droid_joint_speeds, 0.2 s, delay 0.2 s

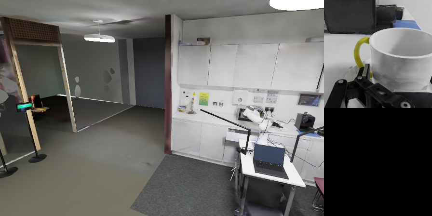R joints -119 -66 99 -140 -54 167 -42, 462 -345 52, 8 -97 -23, -100 -8 -1, 88. Camera -2589 581 1160, 88 36 -30, 37 -93 0

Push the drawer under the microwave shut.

[0.46, 0.27, -0.07, -0.16, 0.15, -0.38, -0.15, 0.00]
